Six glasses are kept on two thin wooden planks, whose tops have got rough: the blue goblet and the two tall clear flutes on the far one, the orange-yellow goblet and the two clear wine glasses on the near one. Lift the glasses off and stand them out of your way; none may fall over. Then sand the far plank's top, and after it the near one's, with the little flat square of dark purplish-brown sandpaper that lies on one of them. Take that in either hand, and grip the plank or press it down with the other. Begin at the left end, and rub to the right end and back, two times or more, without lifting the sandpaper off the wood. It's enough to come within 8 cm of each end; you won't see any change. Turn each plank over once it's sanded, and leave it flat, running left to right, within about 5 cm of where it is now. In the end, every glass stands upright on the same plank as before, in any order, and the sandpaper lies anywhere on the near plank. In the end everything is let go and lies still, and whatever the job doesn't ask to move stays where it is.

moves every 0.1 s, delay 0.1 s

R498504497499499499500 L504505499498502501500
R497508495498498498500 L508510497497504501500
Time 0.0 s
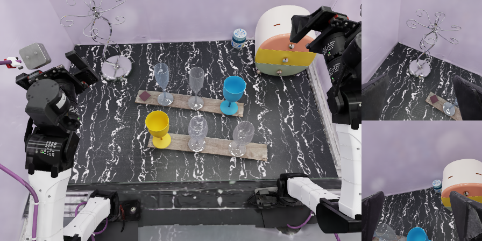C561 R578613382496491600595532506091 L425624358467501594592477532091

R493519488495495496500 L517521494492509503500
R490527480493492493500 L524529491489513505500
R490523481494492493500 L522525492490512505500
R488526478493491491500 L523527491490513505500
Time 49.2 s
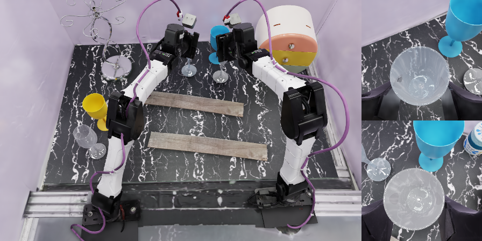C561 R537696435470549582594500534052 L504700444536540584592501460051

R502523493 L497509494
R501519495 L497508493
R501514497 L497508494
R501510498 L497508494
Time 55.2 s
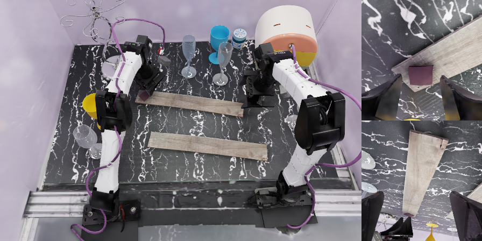C561 R556715390492599515499515401091 L459732412516598515572498431054

R501530490486512505500 L502494502
R499525497490508503500 L502494502
R499525500491506502500 L501494501
R501525499491504501500 L501494501
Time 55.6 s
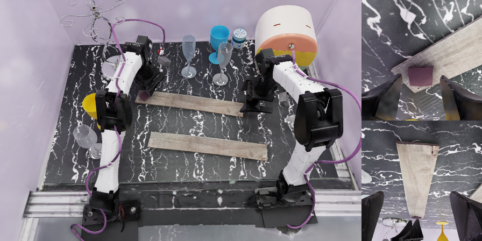C561 R556722390488599508487506401091 L459732413516598515572499431054

R502523498492504501500 L501494501
R503518496492503501500 L501494500
R503516496493503500500 L500494501
R503518495492503500500 L500495501
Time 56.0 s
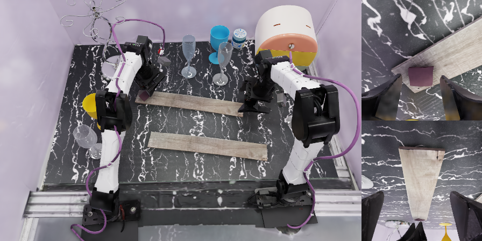C561 R556724392487599507486506401091 L459732413516598515572499431054

R502519496492502500500 L500497500
R502519496492502500500
R502516495493502500500
R503512494493502500500
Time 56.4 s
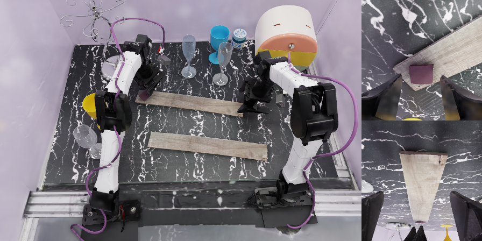C561 R555727392487599506486504401091 L459730413516597516572499431054

R503510494494502500500 L500502500
R503510492493502500500 L500502499
R503510492493502500500
R503510491493502499500 L500502500
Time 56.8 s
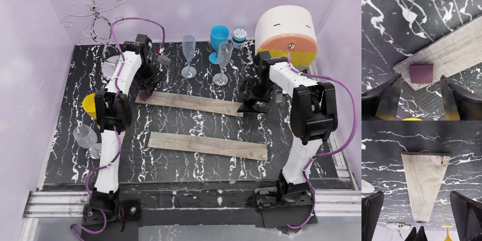C561 R555727393486599507486505401091 L459730413516597516572499431054

R503509492493502499500
R502506493494501499500
R501503494496501500500
R501499497
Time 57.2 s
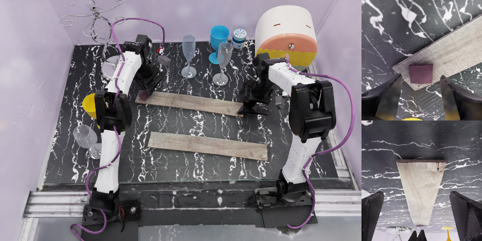C561 R556731391487599501484499401091 L459731413516597516572499431054

R500497500
R500497501
R499497502
R499497502
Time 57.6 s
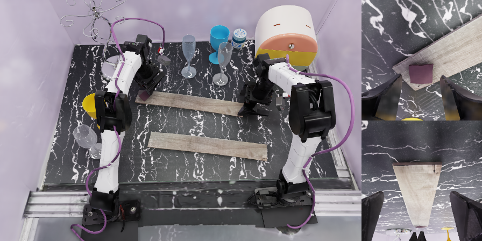C561 R556731391487599500484498401091 L459731413516597516572499431054

R499497503
R499497502
R499497502
R500498501 L500502499
R500498501 L500503499
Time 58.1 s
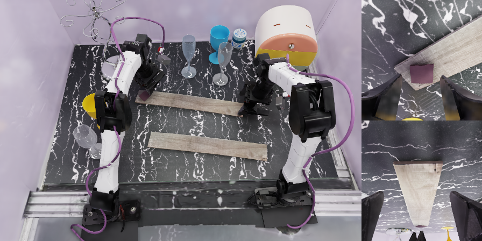C561 R556730391487599501484499401091 L459730413517597517572500431054

L500503498
L500503499
L500503499
L499503499
L499503499
L500503499
L500505499
L500508499
L499511499499499500500
L499514499498498500500
L499513499
L500511501
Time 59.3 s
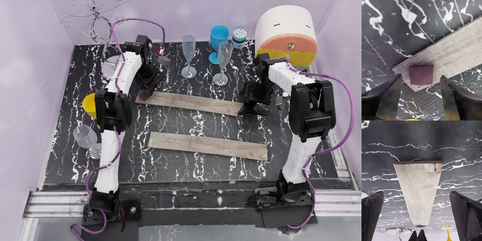C561 R556730391487599501484499401091 L459731413516597516572499431054

L501514501
L500516500
L500518499
L500516499
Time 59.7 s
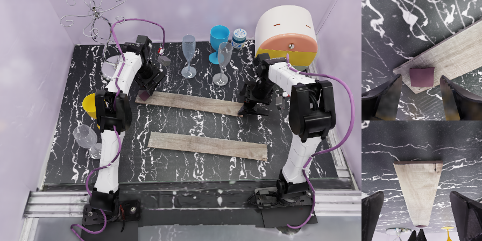C561 R556730391487599501484499401091 L459732413516597516572499431054

L500511500
L501507501
L500507500
L500507499
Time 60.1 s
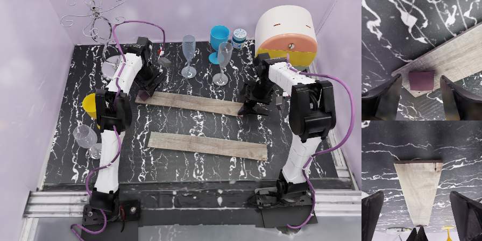C561 R556730391487599501484499401091 L459734413516597516572499431054

L500507499
L500506499
L500504500
L500502500
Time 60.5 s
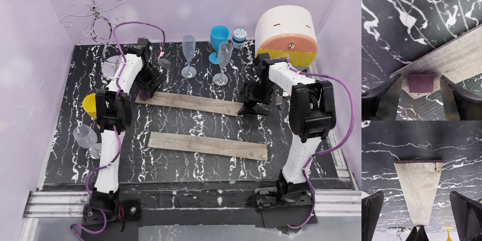C561 R556730391487599501484499401091 L459735413516597516573499431054

hold
L500504499
L500506499
L500500500
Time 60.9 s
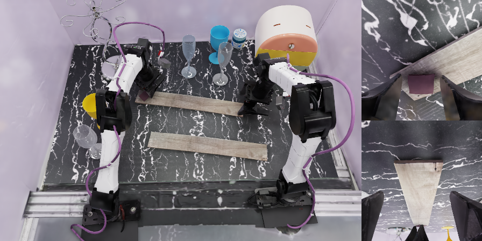C561 R556730391487599501484499401091 L459736413516597516573499432054

hold
L500499500
L500498500
L500497500
L500497500
L500497500500500500460
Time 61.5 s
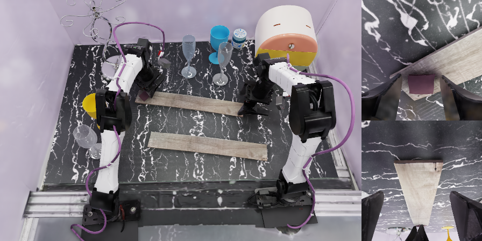C561 R556730391487599501484499401091 L459736413516597516573499432054

L500497500500500500460
L500497500500500500460
L501497499500500500466
L500497500500500500466
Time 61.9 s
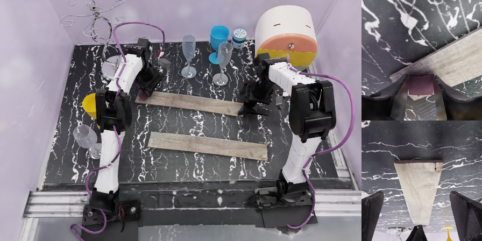C561 R556730391487599501484499401091 L459736413516597516573499432036

L500498500500500500466
R500504500 L500492500
R500508499 L500487499
R501513498 L500475498504498498490
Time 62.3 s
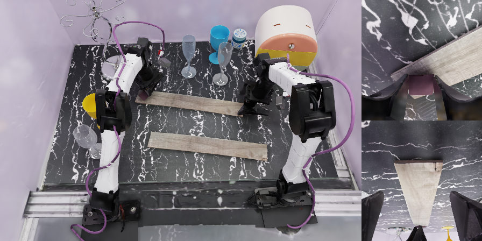C561 R556730391487599502484499401091 L459734413516597517573499432036

R502517497 L500466496508495497490
R502522494 L501460493514492494490
R502524493 L502447497522489491490
R501525493 L504443506531487489490
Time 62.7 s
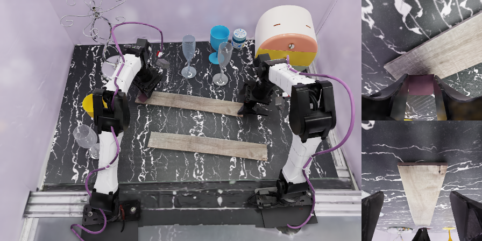C561 R556732392486599504483502401091 L458731407516597517577498436036

R501525494 L506446514535486488490
R501527493497500499500 L506460515535486487490
R501528492496500499500 L505471515534485487490
R501526491495500499500 L505477514533485488490
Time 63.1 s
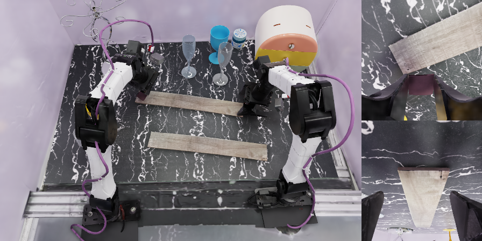C561 R556734393486599506484503401091 L459721405521588543585506447036

R501524491495500499500 L505475515534485488490
R501522490494500499500 L505471516536485488490
R501522489494500499500 L505468515538485488490
R502522488493500499500 L506467514538485487490
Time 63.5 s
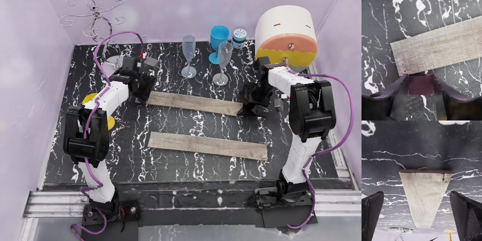C561 R556734393486599507484504401091 L458722403520577561591509460036

R502522488493500499500 L506467513538485487490
R502520489494500499500 L505467513538484487490
R501512493496500499500 L504467511538484487490
R500503498 L503468509539484487490
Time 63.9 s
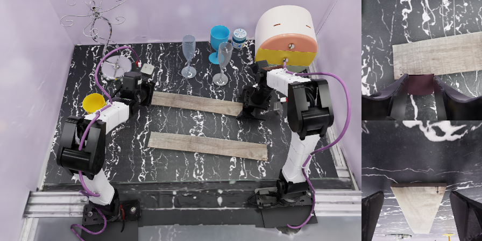C561 R557740391486599501483499401091 L460723401515557581597510476036

L502467507539484487490
L500469507537485487490
L499472508533487488490
L498479507527489490490
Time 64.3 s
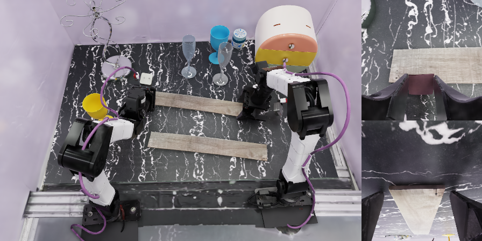C561 R557740391486599501483499401091 L461722401508534594599507489036

L496483504522490492490
L497483502518493493490
L497485501515495495490
L497489500511496496490
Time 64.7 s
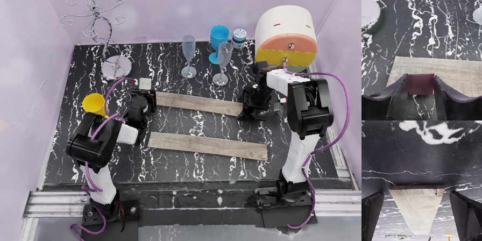C561 R557740391486599501483499401091 L461722402503522598600504496036

L497494498509497497490
L498494496507498497490
L499493495507499498490
L499492495506499498490
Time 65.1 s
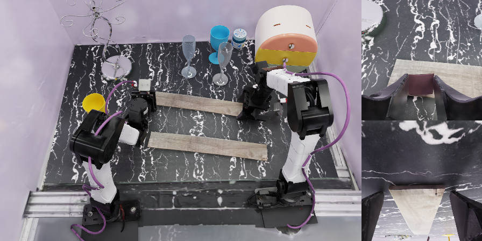C561 R557740391486599501483499401091 L460723403502519598600503497036

L499491496506499498490
L499492495505499498490
L499493495505499498490
L499493496504499499490
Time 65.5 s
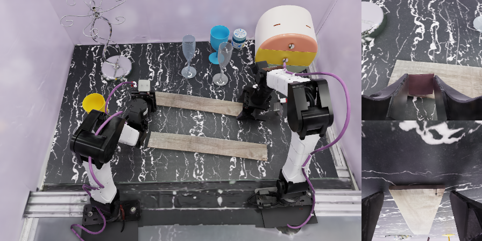C561 R557740391486599501483499401091 L460723403502518598600502498036

L499492499504499499490
L499492501504499499490
L500494501
L500497500
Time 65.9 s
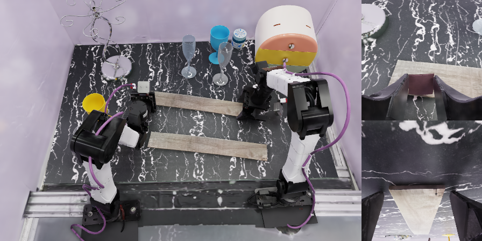C561 R557740391486599501483499401091 L460721402501514599600501499036

hold
hold
hold
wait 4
R500500500500500500460
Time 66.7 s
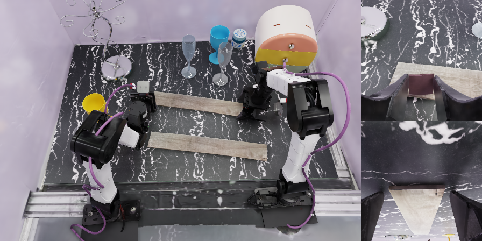C561 R557740391486599501483499401091 L460720402501513599600501499036

R500500500500500500460
R500500500500500500469
R501500500500500500482
R501500500500500500482
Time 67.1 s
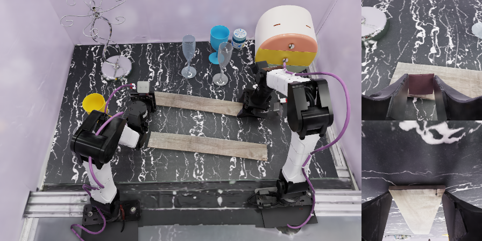C561 R557740391486599501483499401069 L460720402501513599600501499036

R500500500500500500482
R500503500 L499504502
R500506500 L499507504
R500510500 L498510507498501500490
R500513500 L498512510
R500517500 L498510513
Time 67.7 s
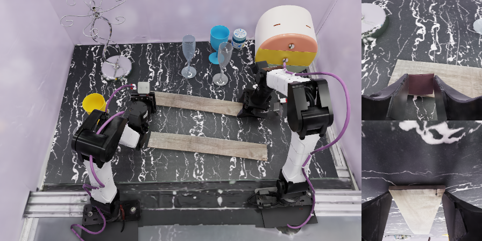C561 R557740391486599501483499401069 L460724402501516599600502499036

R501521499 L499506516
R501524499 L498502520503500499490
R501528499 L498497522504500498490
R500531499 L498498522504500498490
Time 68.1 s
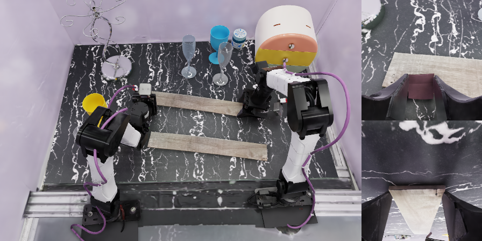C561 R557740391486599501483499401069 L460729403501519598600503498036

R500534499 L498498522505500498490
R501534499 L499498520505500498490
R501533499 L499499517505500498490
R502533499 L498502514504500499490
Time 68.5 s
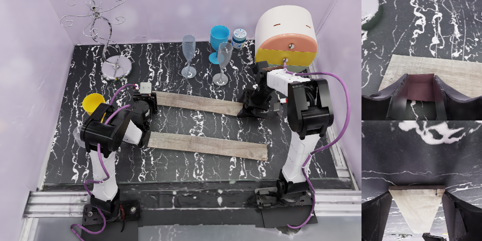C561 R556740391485599501483499401069 L460731406501518598600502498036

R502533499 L497506511
R502533499 L496513507498500500490
R502533499 L495520503493501502490
R502533498 L495521502492501502490
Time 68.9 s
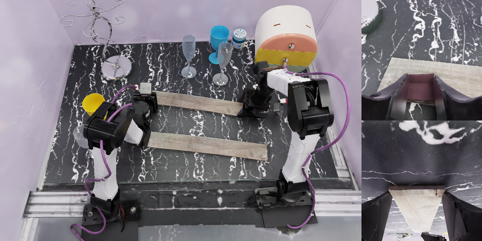C561 R556740391485599502483499402069 L460731408501515599600501499036

R502533498 L495526499489501503490
R502533498 L494530497487500504490
R503533498 L494533496486500505490
R503533498 L494536495485500505490
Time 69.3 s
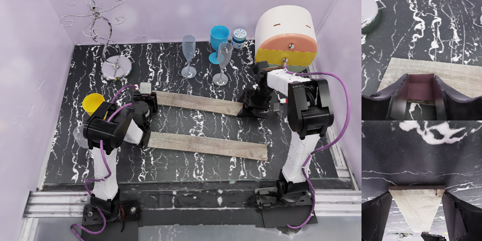C561 R556740391485599502483499402069 L460731408502515599600501498036

R502533498 L493536494485500505490
R503533498 L493538493483500505490
R503533497 L493541491482501506490
R503533497 L492544490481501506490
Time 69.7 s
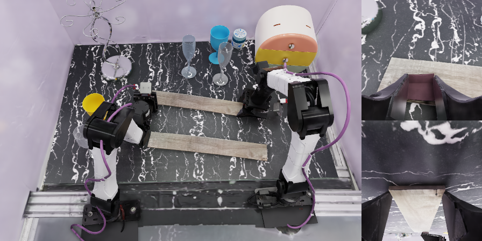C561 R556740391485599502483499402069 L460731408501515599600501498036

R503533497 L492544489481501506490
R503533497 L492544489481501506490
R503533497 L492544489481501506490
R503533497 L492544489481501506490
